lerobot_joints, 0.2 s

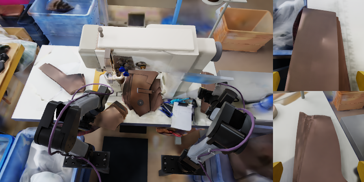R joints -32 97 33 33 -18 -11, 377 -400 68, 86 -16 -49, -18 -98 0, 92. L joints -12 88 39 -49 -34 -103, 201 279 27, 0 57 -82, 100 -2 -2, 92. Camera -94 7 864, 49 1 -87, 5 -100 2
{"right_j1.pos": -31.6, "right_j2.pos": 97.1, "right_j3.pos": 32.7, "right_j4.pos": 33.4, "right_j5.pos": -18.0, "right_j6.pos": -10.5, "right_grip.pos": 99, "left_j1.pos": -12.4, "left_j2.pos": 88.0, "left_j3.pos": 38.8, "left_j4.pos": -49.2, "left_j5.pos": -33.8, "left_j6.pos": -103.5, "left_grip.pos": 99}

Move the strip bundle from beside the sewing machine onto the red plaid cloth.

{"right_j1.pos": -29.6, "right_j2.pos": 101.6, "right_j3.pos": 38.7, "right_j4.pos": 25.6, "right_j5.pos": -15.7, "right_j6.pos": -10.3, "right_grip.pos": 100, "left_j1.pos": -12.3, "left_j2.pos": 90.3, "left_j3.pos": 36.5, "left_j4.pos": -43.2, "left_j5.pos": -33.9, "left_j6.pos": -102.2, "left_grip.pos": 100}
